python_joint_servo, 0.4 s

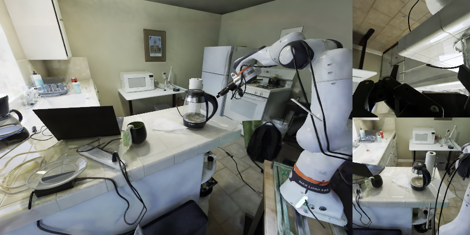R joints -44 20 -8 -102 63 131 -99, 551 -487 449, 74 12 -67, -16 99 1, 88. Camera 269 674 771, 46 -79 -42, -86 -51 1
arm.servo_j([-0.769, 0.351, -0.137, -1.782, 1.096, 2.280, -1.736])
arm.gripper.move(0.088)

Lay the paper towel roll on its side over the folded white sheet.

arm.servo_j([-0.667, 0.025, -0.124, -2.000, 1.045, 2.428, -1.443])
